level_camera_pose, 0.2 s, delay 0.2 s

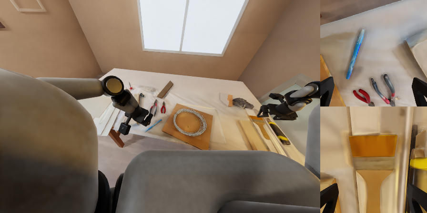R 645 426 330, 14 96 23, 96 -7 -28, 77. L -96 409 293, 15 97 21, -87 2 49, 89. Base. Camera 502, 0 72 70, 100 -1 0
R661606332514596523596493472077 L476602323515597521413502549089 B500500500

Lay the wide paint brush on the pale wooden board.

R661606333514596524596493472077 L461598320507597525403501524090
